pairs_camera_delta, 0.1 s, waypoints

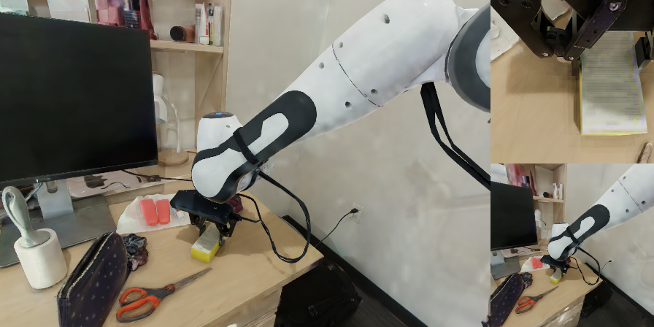R -90 204 680, -9 90 43, 93 23 -28, 51. Camera 500, 9 -90 -43

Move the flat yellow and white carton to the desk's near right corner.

position x=+0 y=+1 z=+0 rotation rx=-0.1 ry=+0.3 rz=-0.1 grip=-40
